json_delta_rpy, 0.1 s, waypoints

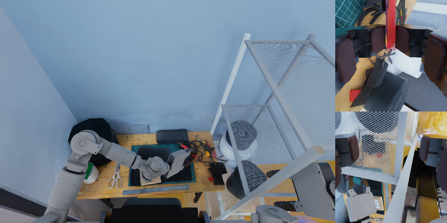R 172 -503 416, 27 1 -96, -96 -1 -27, 101. L 496 -234 84, 52 -65 -56, 45 -35 82, 19. Camera -45 -36 1195, 64 -1 -77, -1 -100 1

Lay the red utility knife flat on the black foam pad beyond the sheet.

{"right": {"position": {"x": 2.4, "y": -0.1, "z": 2.6}, "rotation": {"roll": 0.0, "pitch": -0.1, "yaw": -0.1}}, "left": {"position": {"x": 15.2, "y": 14.8, "z": 0.0}, "rotation": {"roll": 1.6, "pitch": 1.3, "yaw": 4.1}, "grip": 0.20}}
